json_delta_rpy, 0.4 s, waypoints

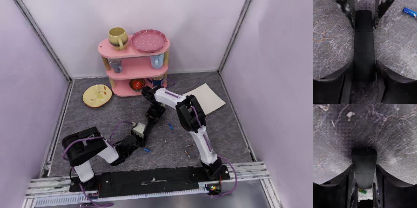R 325 -29 20, -2 1 -100, -56 -83 0, 37. L 244 24 25, 79 -52 -32, -55 -83 0, 38. Camera -176 -25 925, 57 -3 -82, -7 -100 -1

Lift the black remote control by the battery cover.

{"right": {"position": {"x": -1.2, "y": -1.5, "z": -8.1}, "rotation": {"roll": -0.4, "pitch": 0.1, "yaw": 0.5}, "grip": 0.00}, "left": {"position": {"x": -11.0, "y": 7.1, "z": 2.6}, "rotation": {"roll": 0.3, "pitch": 0.4, "yaw": -0.6}, "grip": 0.70}}
